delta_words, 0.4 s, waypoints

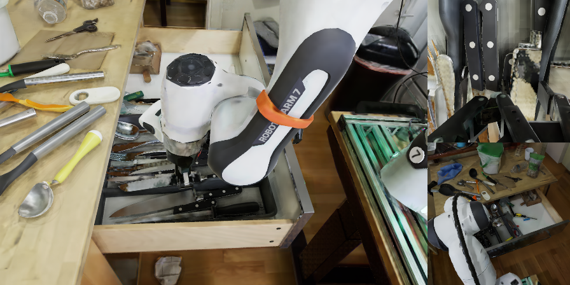R -45 568 385, -8 99 14, 22 16 -96, 38. Camera 630, 5 75 66, 100 -6 0

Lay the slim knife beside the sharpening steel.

R left 4 down 3 near 2 tipnear 1 cw 1 close 1
